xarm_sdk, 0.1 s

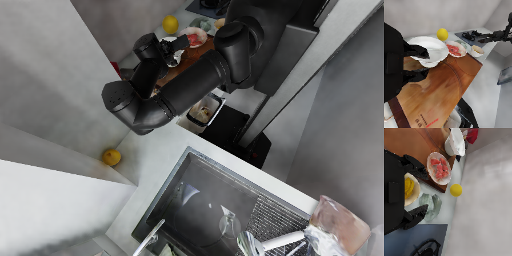R 374 -459 348, 75 35 -56, 41 -91 -3, 84. L 373 38 352, 21 -66 -72, -65 46 -61, 29. Camera -100 578 948, 25 -34 -91, -85 -52 -4
right.set_servo_cartesian([373.7, -459.1, 348.3, -177.2, -55.7, 21.7])
right.set_gripper_position(769)
left.set_servo_cartesian([372.7, 38.0, 351.7, -139.9, -19.0, -140.8])
left.set_gripper_position(265)

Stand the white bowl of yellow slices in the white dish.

right.set_servo_cartesian([351.1, -496.9, 335.5, -168.4, -55.1, 14.6])
right.set_gripper_position(482)
left.set_servo_cartesian([355.6, 77.8, 370.2, -138.3, -17.1, -140.9])
left.set_gripper_position(275)
